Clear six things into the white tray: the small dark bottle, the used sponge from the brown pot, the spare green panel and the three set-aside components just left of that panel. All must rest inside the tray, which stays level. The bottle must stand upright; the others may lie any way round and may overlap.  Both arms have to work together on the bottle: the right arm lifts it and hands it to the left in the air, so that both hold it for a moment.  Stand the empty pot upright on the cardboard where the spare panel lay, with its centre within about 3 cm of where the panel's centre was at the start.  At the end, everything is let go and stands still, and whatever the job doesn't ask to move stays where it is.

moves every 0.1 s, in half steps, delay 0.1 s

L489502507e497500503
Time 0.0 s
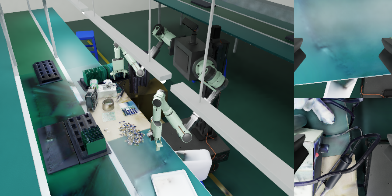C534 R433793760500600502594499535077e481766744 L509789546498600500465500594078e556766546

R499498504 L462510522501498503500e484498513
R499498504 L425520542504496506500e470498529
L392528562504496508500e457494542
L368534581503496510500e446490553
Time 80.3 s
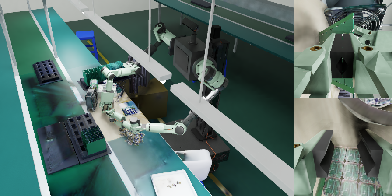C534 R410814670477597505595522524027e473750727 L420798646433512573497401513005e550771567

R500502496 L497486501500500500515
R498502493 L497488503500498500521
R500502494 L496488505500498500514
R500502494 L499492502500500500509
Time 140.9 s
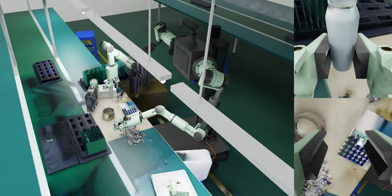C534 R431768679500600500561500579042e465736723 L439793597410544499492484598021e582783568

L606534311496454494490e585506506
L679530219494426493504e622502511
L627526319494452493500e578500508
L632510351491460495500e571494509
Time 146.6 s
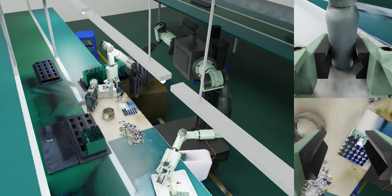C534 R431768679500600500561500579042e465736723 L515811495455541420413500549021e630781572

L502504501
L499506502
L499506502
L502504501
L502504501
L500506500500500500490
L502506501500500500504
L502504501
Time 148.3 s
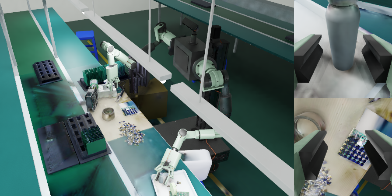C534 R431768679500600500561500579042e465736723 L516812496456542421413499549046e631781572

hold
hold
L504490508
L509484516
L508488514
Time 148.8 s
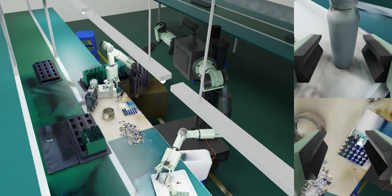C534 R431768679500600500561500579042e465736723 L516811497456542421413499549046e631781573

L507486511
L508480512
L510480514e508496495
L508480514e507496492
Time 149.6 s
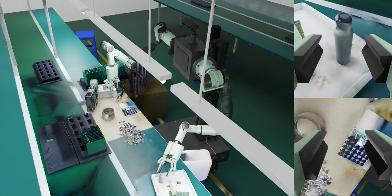C534 R431768679500600500561500579042e465736723 L520802502456542421413499549046e634780574

L501476503
L499472502
L501472503e495498485
L501474503e495498483
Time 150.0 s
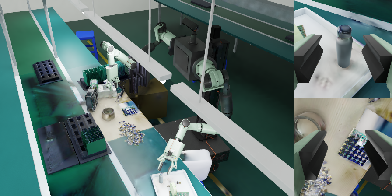C534 R431768679500600500561500579042e465736723 L520798503456542421413500549046e633780574

L500474500
L500472500
L499482502
L499496502
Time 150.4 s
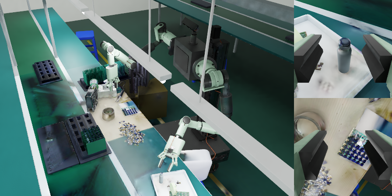C534 R431768679500600500561500579042e465736723 L520792503456542421413499548046e632780572

hold
hold
hold
hold
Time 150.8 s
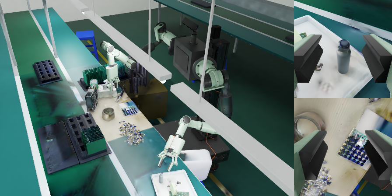C534 R431768679500600500561500579042e465736723 L520791503456542421413499548046e632780572

hold
hold
hold
hold
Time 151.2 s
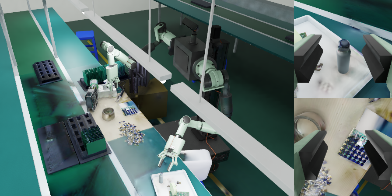C534 R431768679500600500561500579042e465736723 L520791503456542421413499548046e632780572

hold
hold
hold
hold
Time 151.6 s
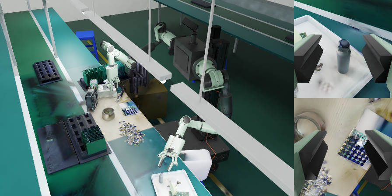C534 R431768679500600500561500579042e465736723 L520791503456542421413499549046e632780572

done
